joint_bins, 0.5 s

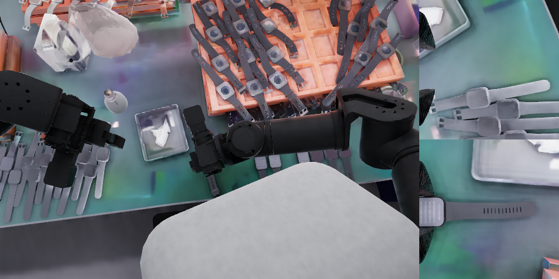R joints -59 -22 99 -100 -132 14 -73, 297 20 18, 9 2 -100, 20 -98 0, 38. L joints -86 63 -99 -104 -51 -61 -48, 374 276 135, 7 0 -100, 39 92 3, 46. Camera 150 30 886, 25 -3 -97, -14 -99 0

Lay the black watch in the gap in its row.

114 123 131 110 110 121 120 56 128 128 128 128 128 128 128 127
